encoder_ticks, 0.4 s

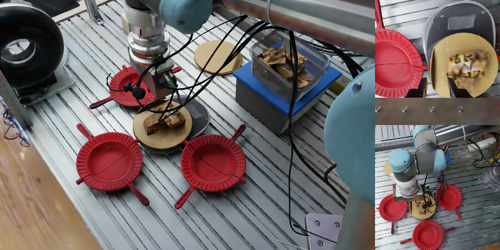R joints -1 -72 86 -103 -90 100, 610 98 104, 0 0 -100, -98 18 0, 31. Camera 141 399 729, 44 -39 -81, -65 -76 2
2035,1228,3025,874,1026,3180,31

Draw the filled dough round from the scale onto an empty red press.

2036,1250,3028,848,1026,3181,31
